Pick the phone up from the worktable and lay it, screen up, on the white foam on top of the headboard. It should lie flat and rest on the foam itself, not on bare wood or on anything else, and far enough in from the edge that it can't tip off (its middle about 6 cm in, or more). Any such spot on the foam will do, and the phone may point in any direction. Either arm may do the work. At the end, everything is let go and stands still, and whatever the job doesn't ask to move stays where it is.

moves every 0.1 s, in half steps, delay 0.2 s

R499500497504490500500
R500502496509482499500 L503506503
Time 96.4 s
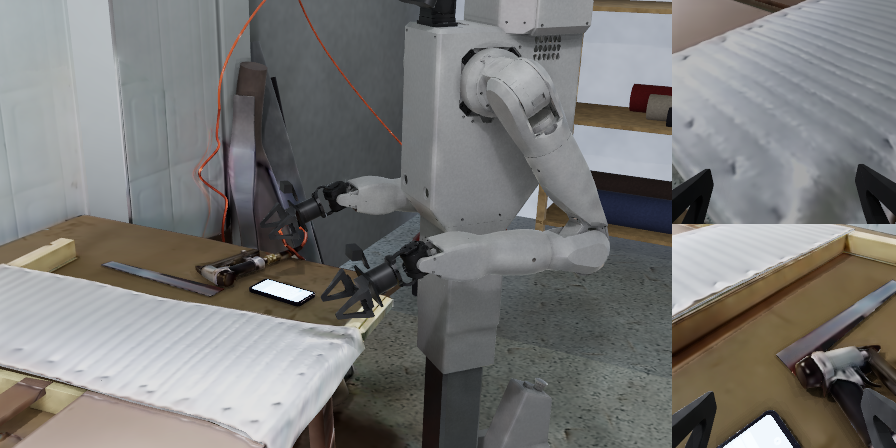C520 R454684755412534468466503594089e605675805 L499687643413538468466502594089e646674701

R497502497515474499500 L503506503
R492500497519470501500 L501504503
R491500495520466499500
R491500497520466499500
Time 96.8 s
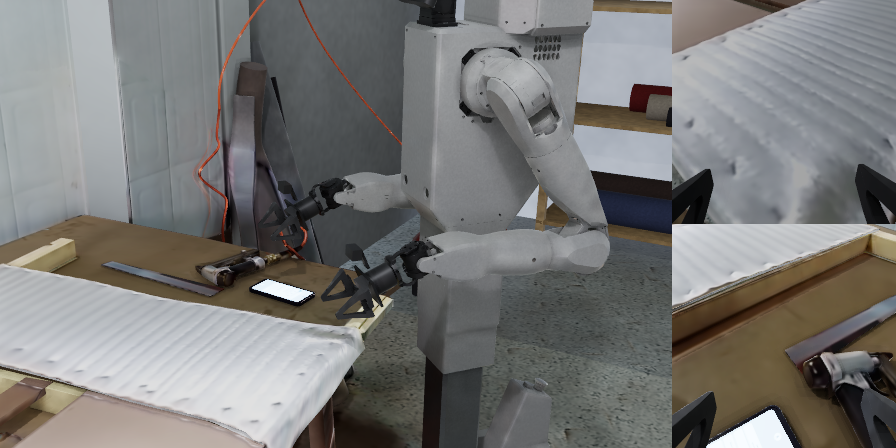C520 R454684754417537458453497588089e600675814 L499687643413538468466502594089e646674701

R491500497519466501500
R492502497519466501500
R492506497520466499500
R492506497522466499500
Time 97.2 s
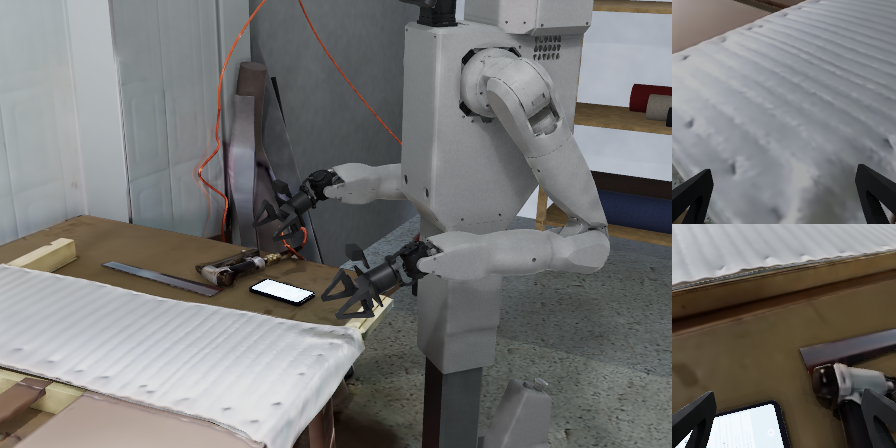C520 R453684752430544444433487573089e587673831 L499687643413538468466502594089e646674701

R493504495521466501500
R492504497519466501500
R492506497519466501500
R492506497519466501500
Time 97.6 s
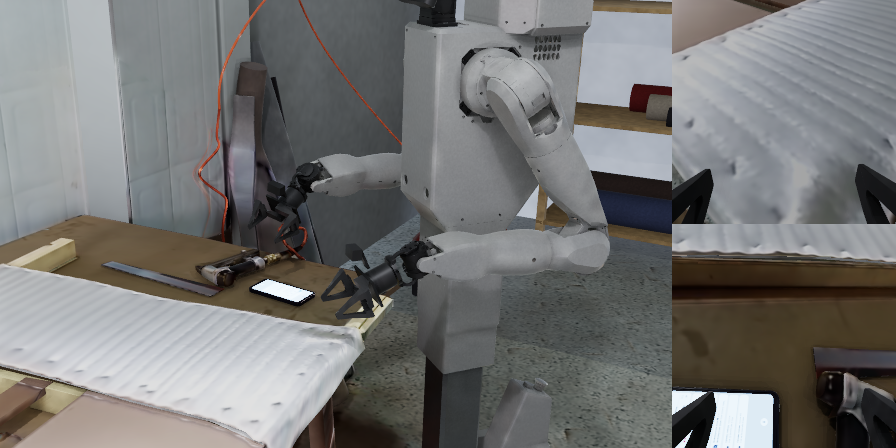C520 R452685751446553435417480553089e572668846 L499687643413538468466502594089e646674701

R492506497519466501500
R492506497519466501500
R492506499518466502500
R492506499518464502500
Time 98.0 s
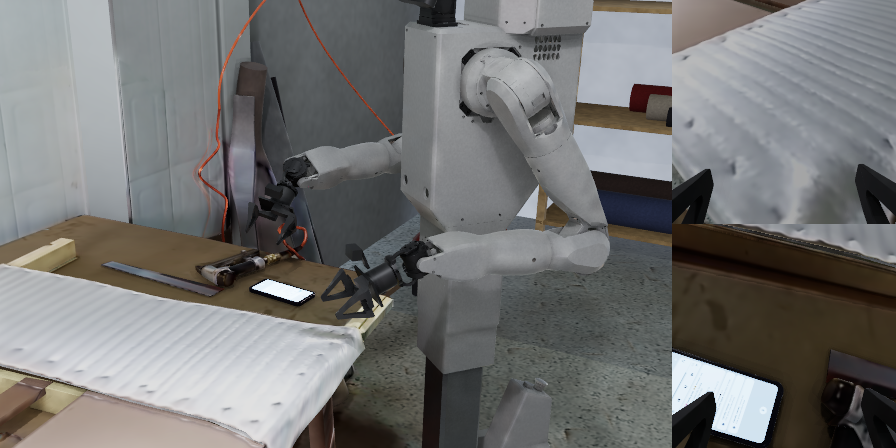C520 R452687750464563431407477528089e556660856 L499687643413538468466502594089e646674701

R492506499519466501500
R492506499519466501500
R490502498516466502500
R492504499516466502500
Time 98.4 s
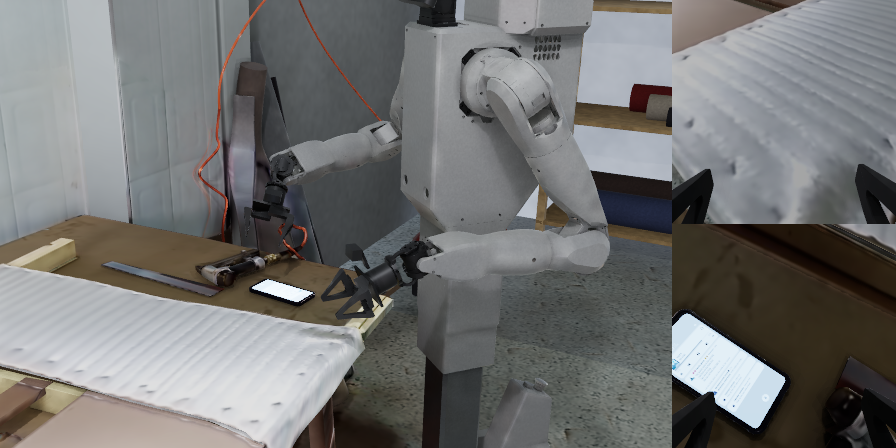C520 R453690750482572433403476501089e541653861 L499687643413538468466502594089e646674701

R492504499516466502500
R492504497516466502500
R491502497516466502500
R491502495516466502500
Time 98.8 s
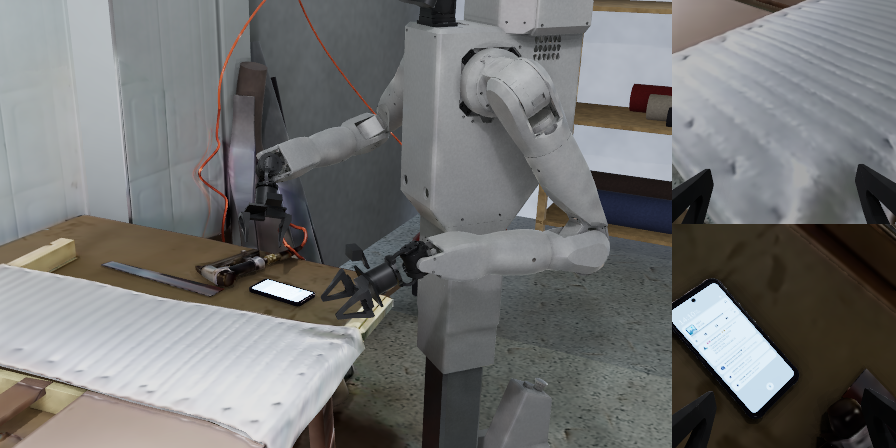C520 R453692750499580440406479473089e528647861 L499687643413538468466502594089e646674701

R492502493515466501500
R492502493515466501500
R495502492515466501500
R496502488515466501500
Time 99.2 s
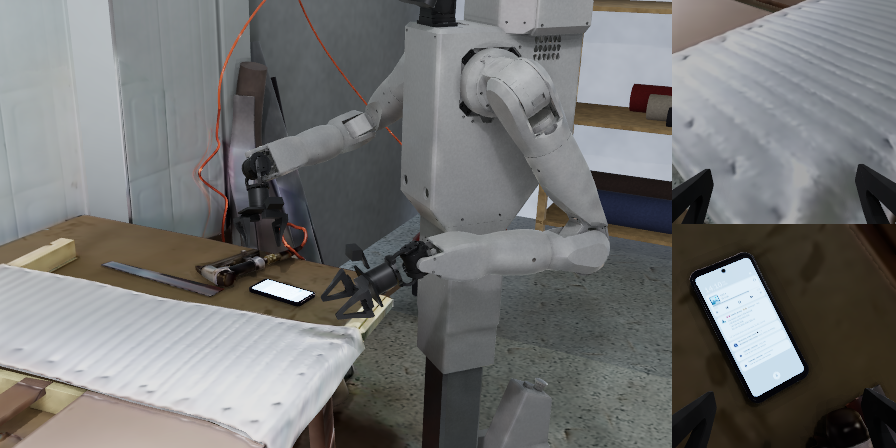C520 R453693751513587453415485449089e518645858 L499687643413538468466502594089e646674701

R497504486515466501500
R499506487515466501500
R499504487515466499500
R501504485515464499500e450484469
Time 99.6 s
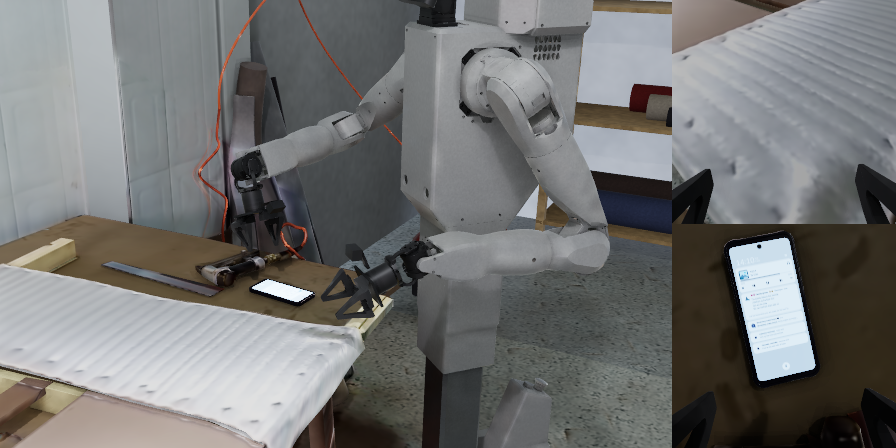C520 R453695751523592469430493429089e510644852 L499687643413538468466502594089e646674701

R506518479506478500500e464484482
R508526479499492502500
R507528488
R515532493
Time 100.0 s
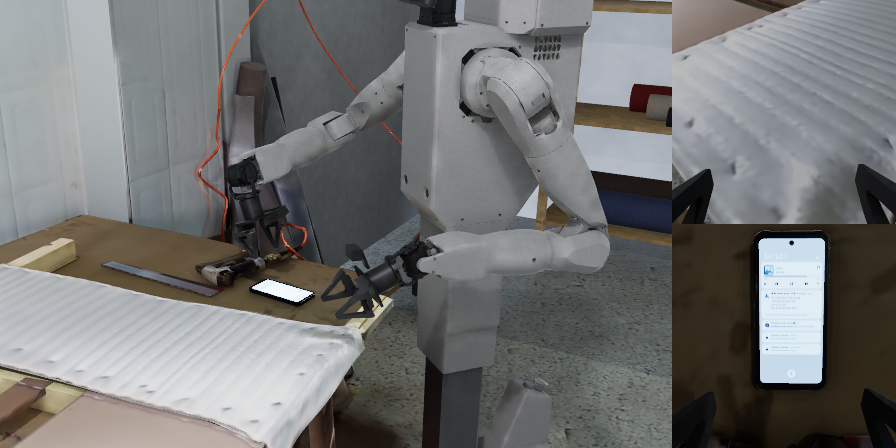C520 R455698749528594482445501417089e503643847 L499687643413538468466502594089e646674701

R519530490e496494500
R517526489e491490501
R510518491
R496506492
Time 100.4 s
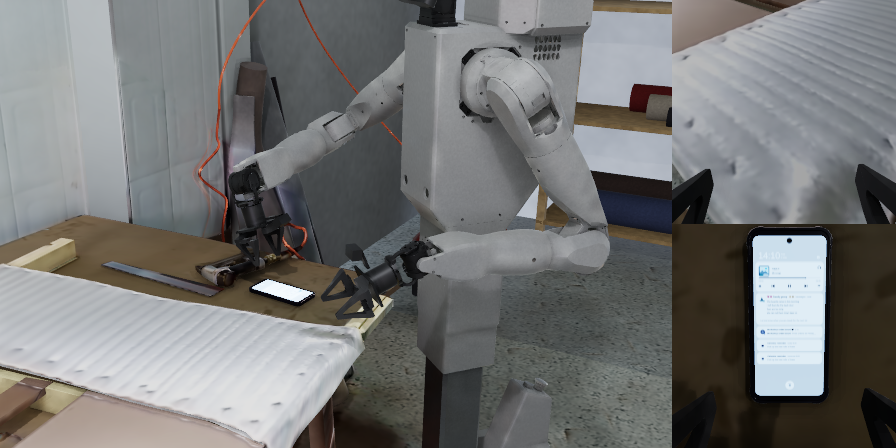C520 R458704748529594482445501417089e503643847 L499687643413538468466502594089e646674701

R503512491
R510518491
R510516491e492494499
R507510492e492492499
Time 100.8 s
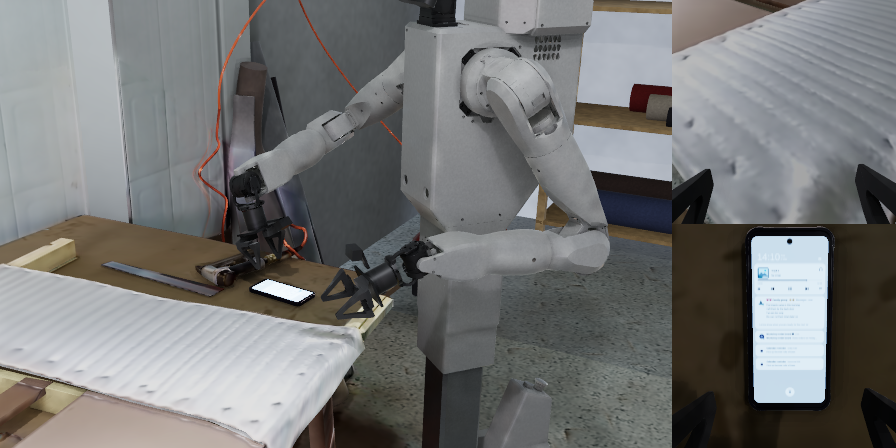C520 R457705748528594481444500417089e503642847 L499687643413538468466502594089e646674701

R505502493
R495496496
R500500494
R506504496
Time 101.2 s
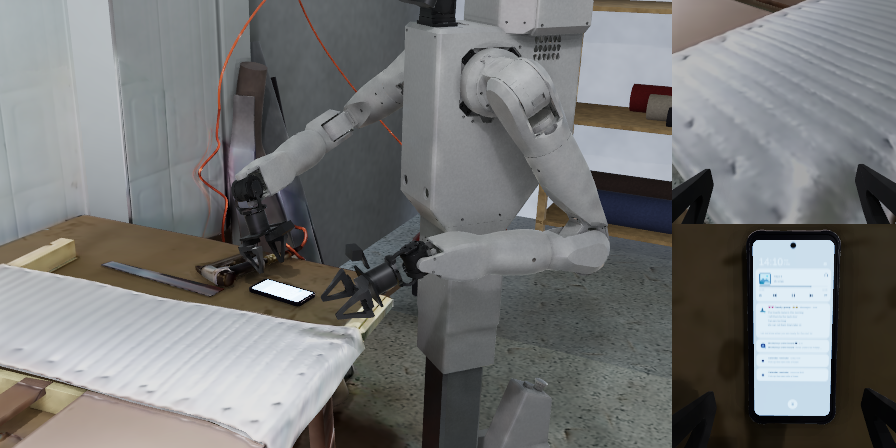C520 R458707747528594482445500417089e502642847 L499687643413538468466502594089e646674701

R506504496
R503502497
R501500496
hold
R510516491
R517530483
R522538480
R523538485
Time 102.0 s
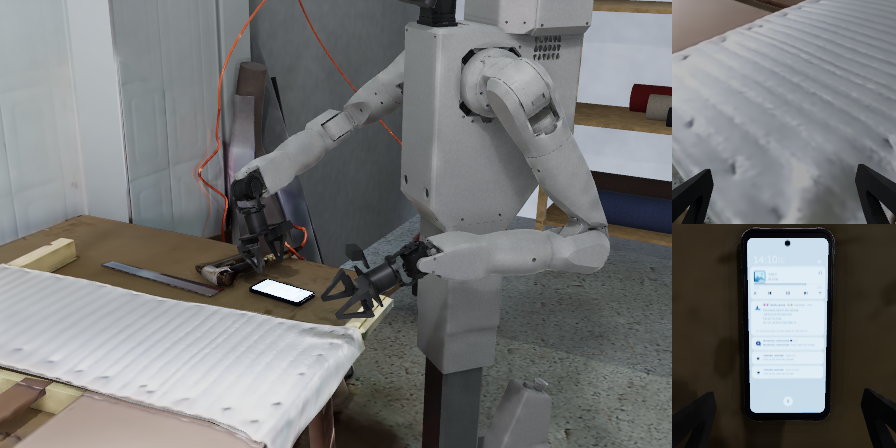C520 R458707746528594481444499417089e502642847 L499687643413538468466502594089e646674701

R514530492
R508522496
R506518496
R506516496
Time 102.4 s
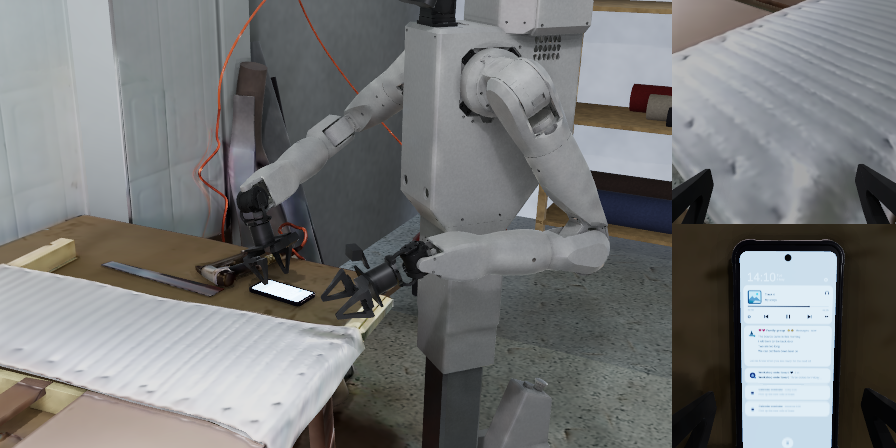C520 R462714743528594481445500417089e503645845 L499687643413538468466502594089e646674701

R506516496
R508516496
R508516496
R505512498
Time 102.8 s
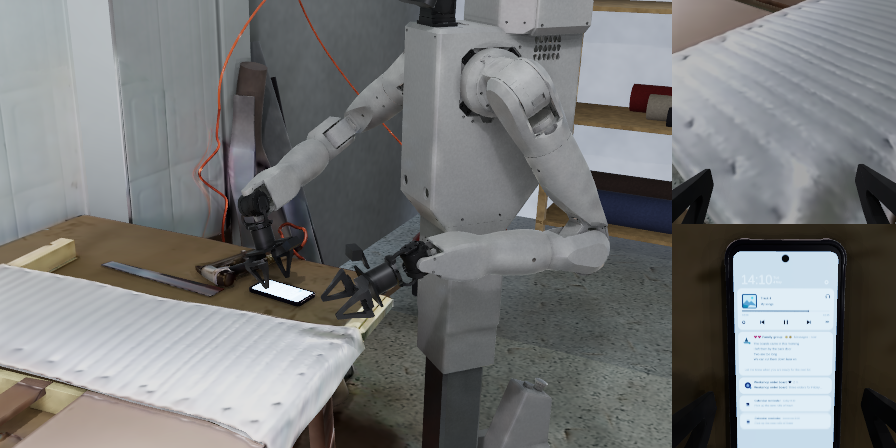C520 R463717743528594481445500417089e504646844 L499687643413538468466502594089e646674701

R503506499
hold
hold
hold
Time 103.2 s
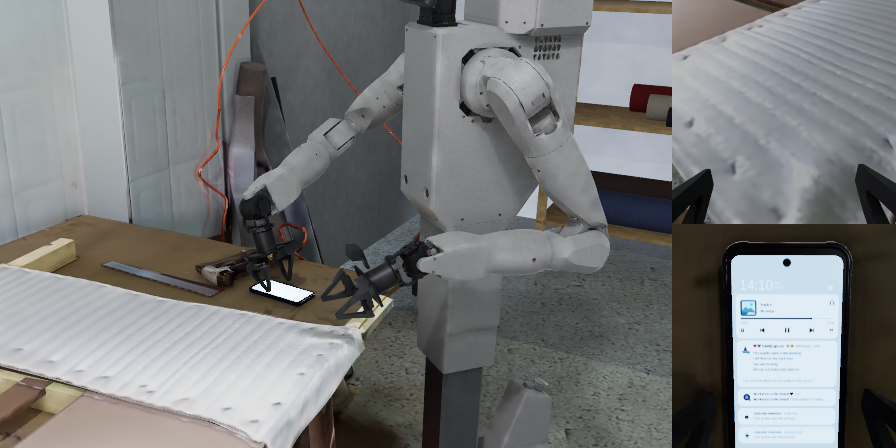C520 R464718742528594481445500417089e504647843 L499687643413538468466502594089e646674701

R502506501
R503510499
R505512498
R508514496
R508514496
R508516496
R508516496
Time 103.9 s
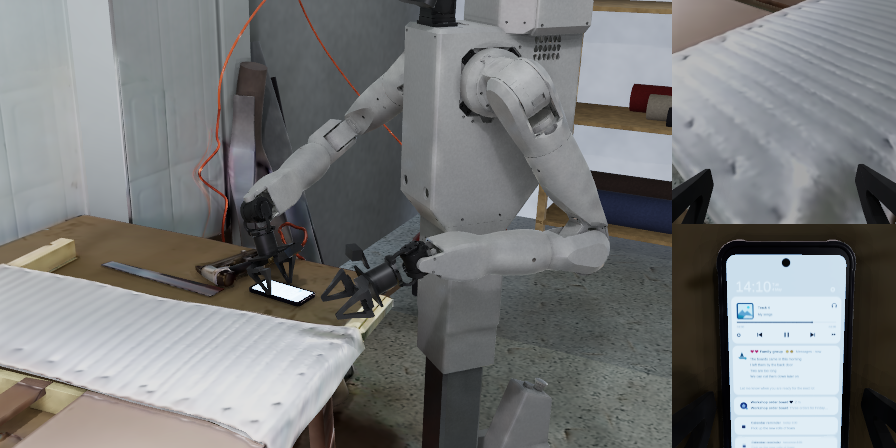C520 R464720742528594481444500417089e505648843 L499687643413538468466502594089e646674701

R508510496
R504504500
hold
R500500500500498500460
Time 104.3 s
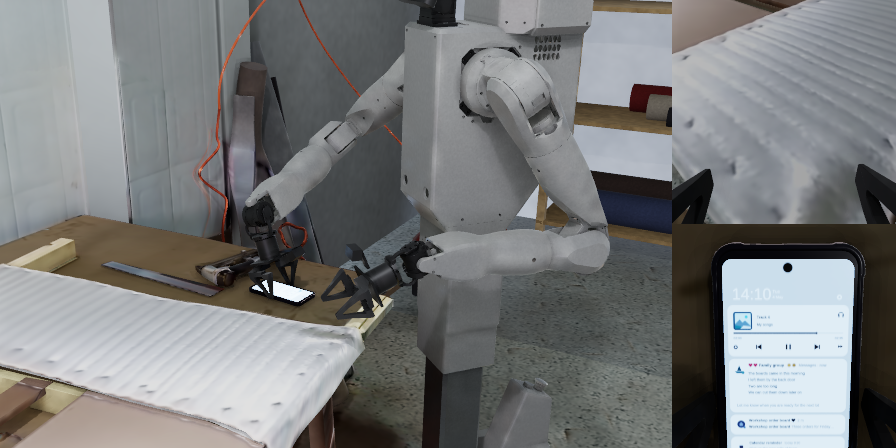C520 R465723741528594481444500417089e505649842 L499687643413538468466502594089e646674701

R500500500500498500460
R500500500500500500460
R500500500500500500460
R500500500500500500460
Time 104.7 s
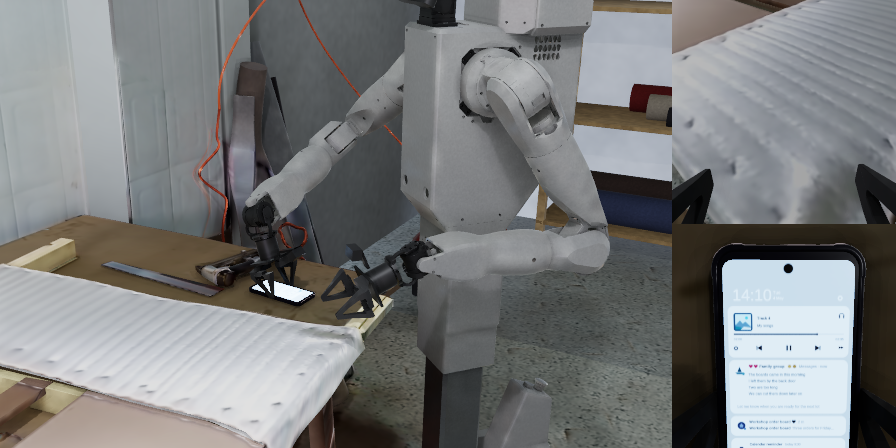C520 R466723741528594481444500417082e505649842 L499687643413538468466502594089e646674701

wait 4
R500472500
R500442500
R501408492
R488384487
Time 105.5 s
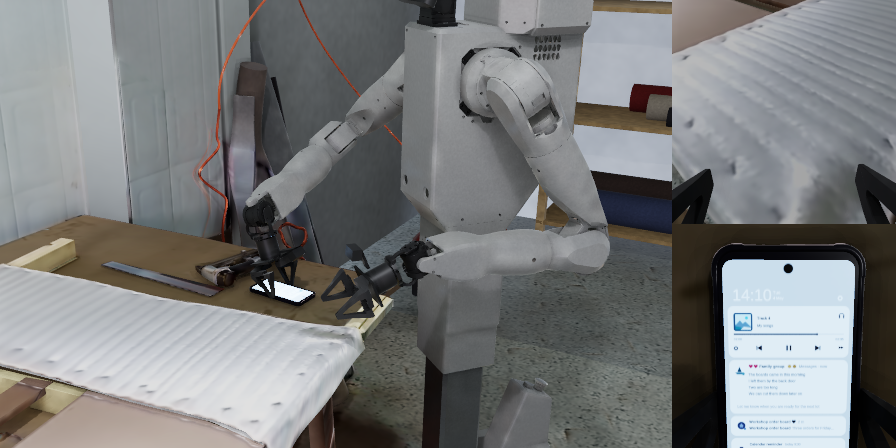C520 R467722741529594482445501417082e505648842 L499687643413538468466502594089e646674701

R479384458
R479398435
R482432417
R489452409e450498434
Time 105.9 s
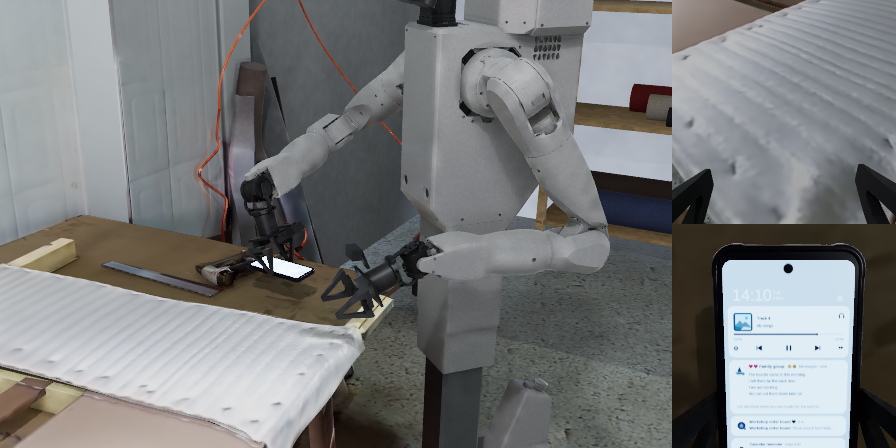C520 R465703739528594483444502417082e501644843 L499687643413538468466502594089e646674701

R489464415e451490437
R480470422
R470470421
R477476417
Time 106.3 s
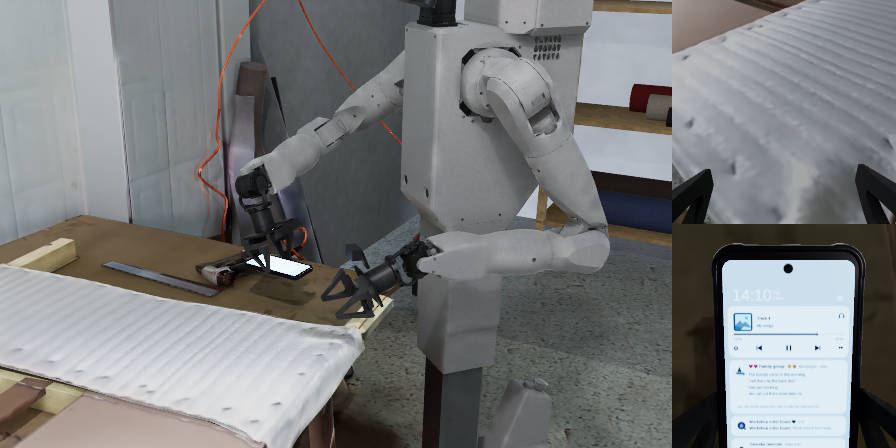C520 R464696723529594482445501416082e493645831 L499687643413538468466502594089e646674701

R489484415e461490428
R489488415e459484427
R479482418
R472478415
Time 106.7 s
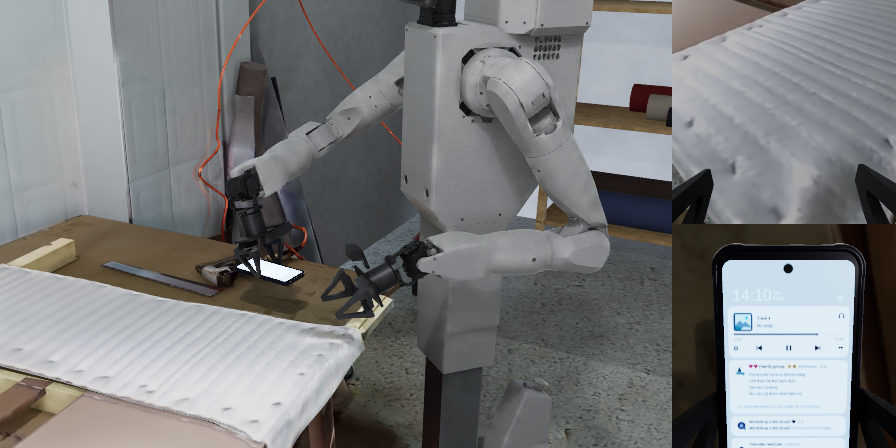C520 R461695710529594483445502417082e487645818 L499687643413538468466502594089e646674701

R479484413
R489490415e471482423
R489490415e471476423
R482484417
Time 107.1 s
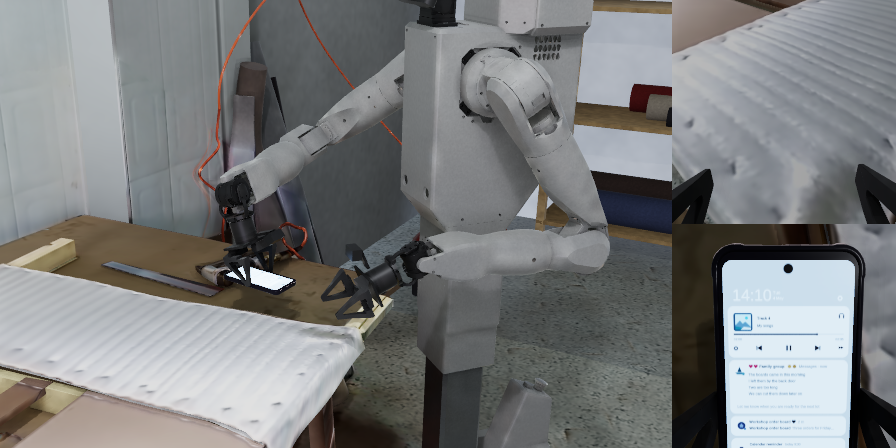C520 R456694695528594482444501417082e482644805 L499687643413538468466502594089e646674701

R476478414
R483484413
R489488413
R489490413e488474417
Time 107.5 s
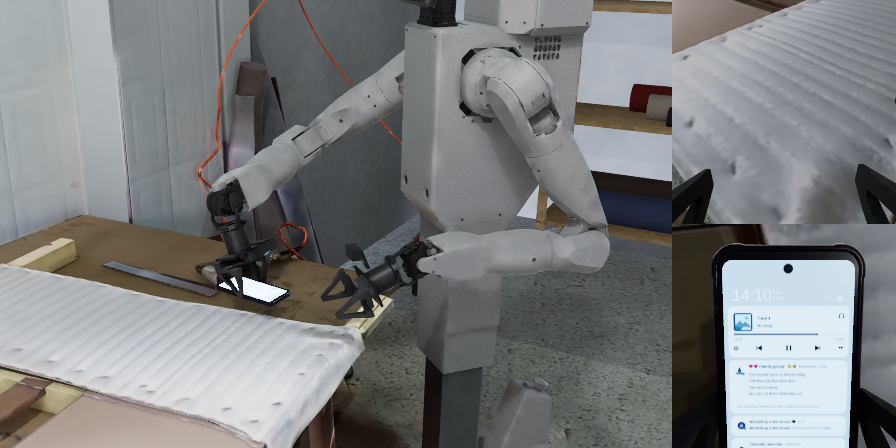C520 R453694681529594482444501417082e479641791 L499687643413538468466502594089e646674701

R487490414e489470415
R481484414
R484486417
R495488443
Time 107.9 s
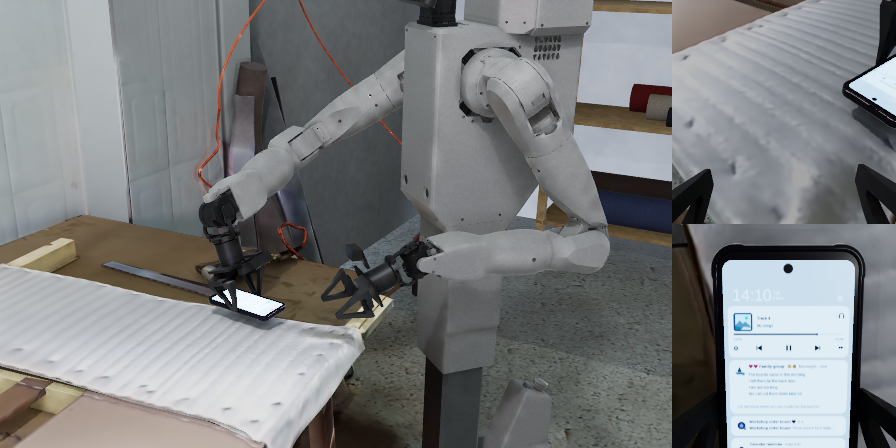C520 R450696666529594483444502417082e478638776 L499687643413538468466502594089e646674701

R500502455
R497514463
R489520466
R495512468
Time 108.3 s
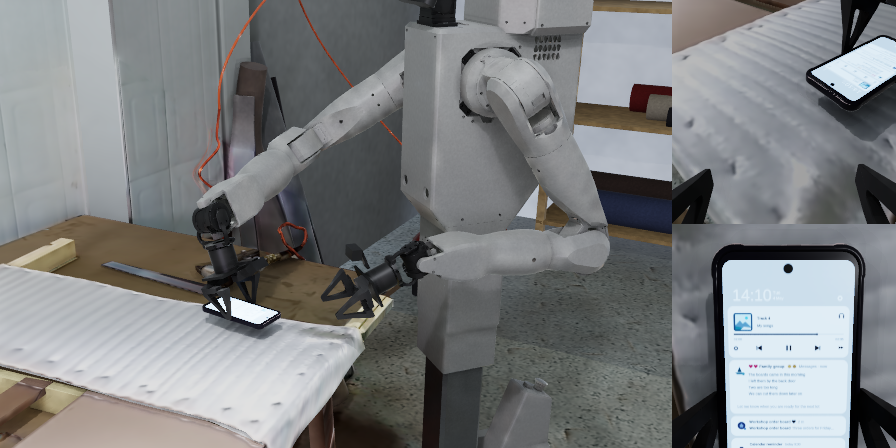C520 R449696656529594482445501417082e479636764 L499687643413538468466502594089e646674701

R500502466
R500498470
R498498478
R498502489
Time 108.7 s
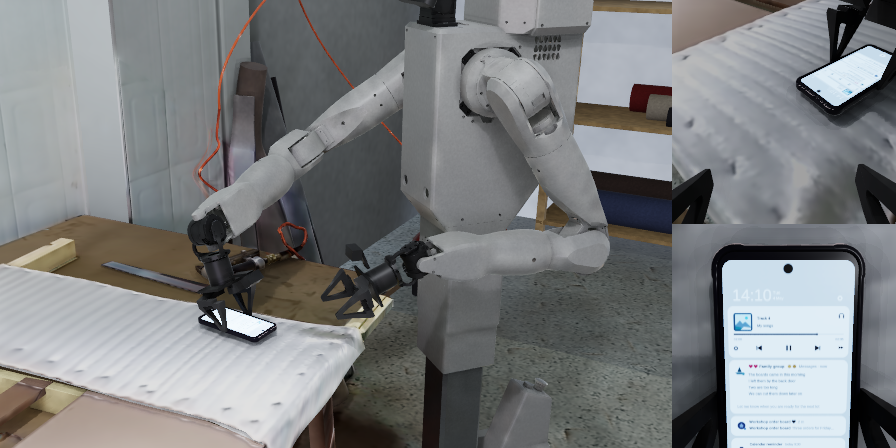C520 R447701652529594482444501417082e481636757 L499687643413538468466502594089e646674701

R498504493e496490492
R500506496e496492494
R498504495
R500504496
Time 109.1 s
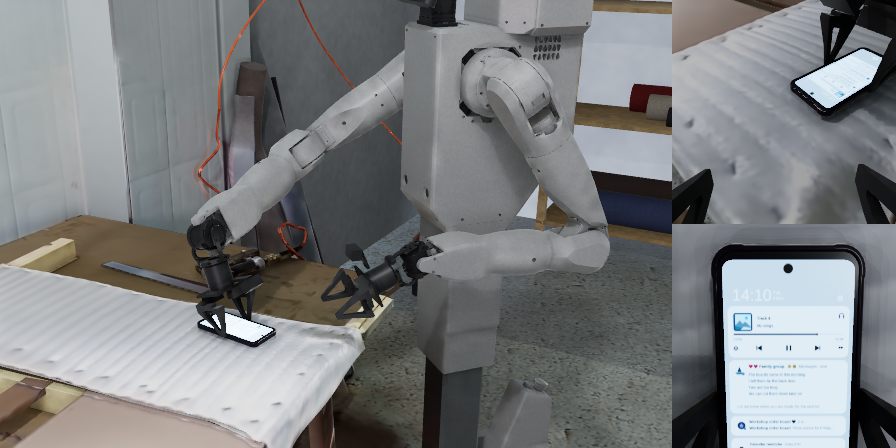C520 R447702650528594482444501417082e482635755 L499687643413538468466502594089e646674701

R501502496
R500500496
R500498496
R500498496
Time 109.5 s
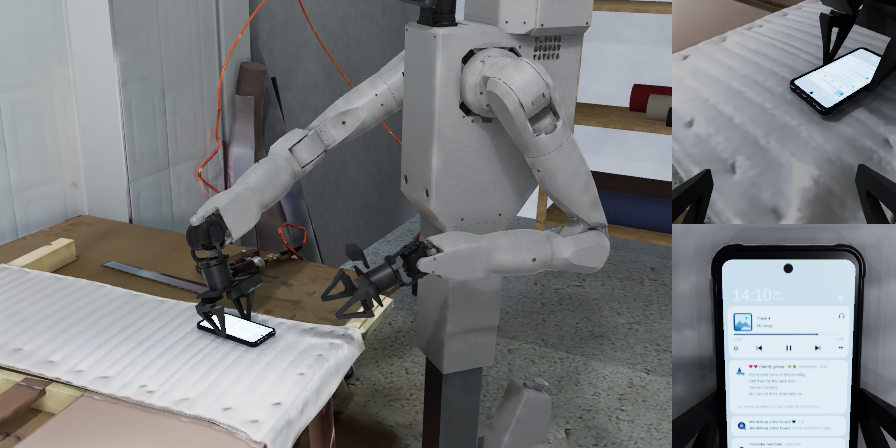C520 R447702650529594482444501417082e481635754 L499687643413538468466502594089e646674701

R501500496
R501500496
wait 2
R501498498500500500514
R501500498500500500509
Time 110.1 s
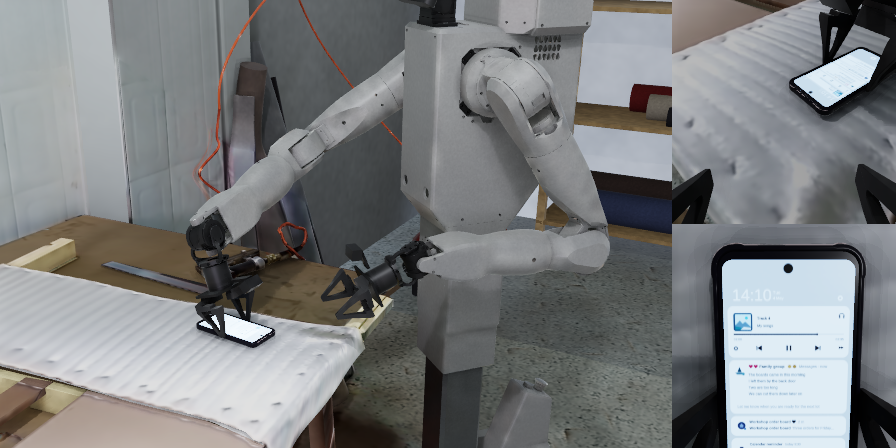C520 R447703649528594481444500417082e481635754 L499687643413538468466502594089e646674701

R500500500500500500509
hold
hold
hold
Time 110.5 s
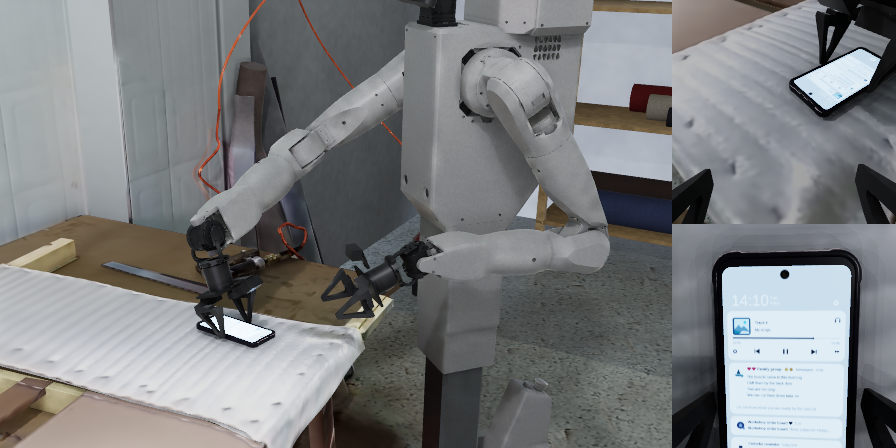C520 R447702649528594481444500417089e481635754 L499687643413538468466502594089e646674701

hold
R494478504
R488456508
R475420516
R458390521
R465422515
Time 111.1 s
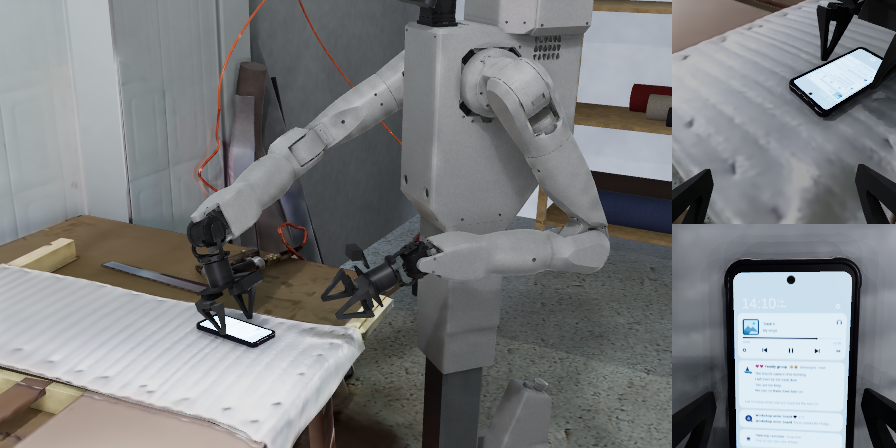C520 R447698650529594481445501416089e480633755 L499687643413538468466502594089e646674701

R478468507
R497500503
R510514502
R506506500
